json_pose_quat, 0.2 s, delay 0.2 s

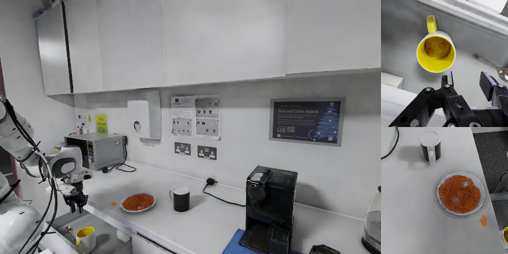R 277 237 2, -1 1 -100, -38 93 1, 42. Camera -101 -767 552, 80 58 -14, 59 -81 -2
{"arm": {"position": [0.277, 0.237, 0.002], "rotation": [0.002, 0.192, -0.981, -0.005], "gripper": 0.042}}

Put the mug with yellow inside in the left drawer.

{"arm": {"position": [0.276, 0.236, 0.003], "rotation": [0.000, 0.192, -0.981, -0.003]}}
